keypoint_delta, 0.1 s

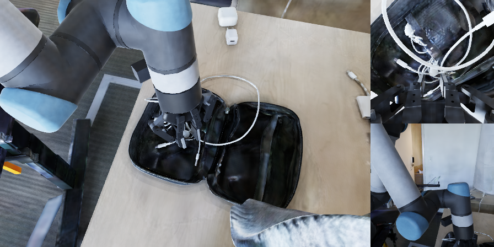R 4 517 234, 13 97 -22, 85 0 53, 26. Camera 554, 0 89 45, 100 0 0

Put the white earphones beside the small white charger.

R498500502504500502496500498
